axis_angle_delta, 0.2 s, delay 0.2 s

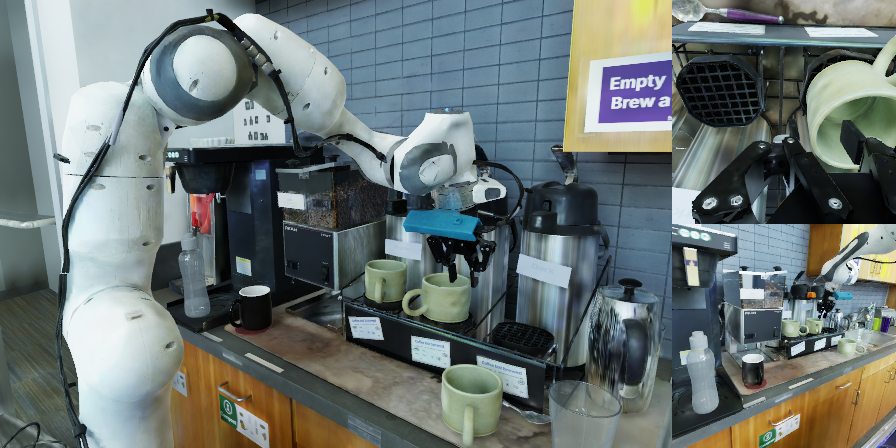R 608 -191 212, 27 0 -96, 2 100 1, 42. Camera -215 -558 498, 74 64 -19, 65 -76 -2

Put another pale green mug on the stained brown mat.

position: 1.3 -0.1 -2.1; rotation: -0.22 -0.96 -0.20 0.9; gripper: 4.3
